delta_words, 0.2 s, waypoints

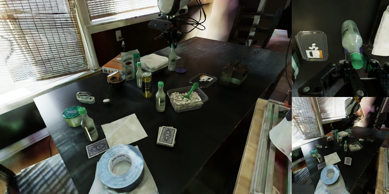R 144 280 877, 19 96 21, -69 -2 72, 26. Camera 520, -3 59 81, 100 5 0

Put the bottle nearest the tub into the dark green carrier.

R right 12 up 59 near 16 tipnear 1 cw 7 tipright 1 close 26
